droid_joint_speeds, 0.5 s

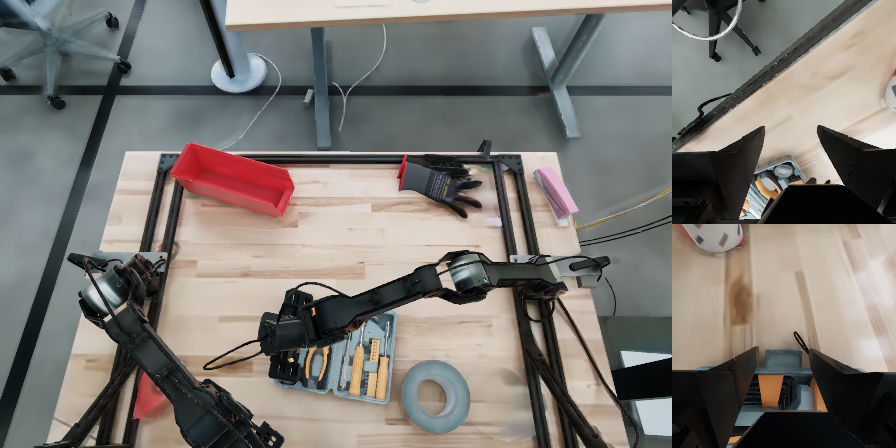R joints 16 144 118 -33 13 20, -122 131 35, 8 55 -83, 99 -14 0, 55. L joints -46 122 99 -67 0 77, -295 179 77, 0 0 -100, 55 84 0, 65. Camera -309 -19 1014, 43 2 -90, 1 -100 -2

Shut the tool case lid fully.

[0.00, 0.00, 0.01, -0.01, 0.00, 0.00, 0.55, 0.00, 0.00, 0.00, 0.00, 0.00, 0.00, 0.19]
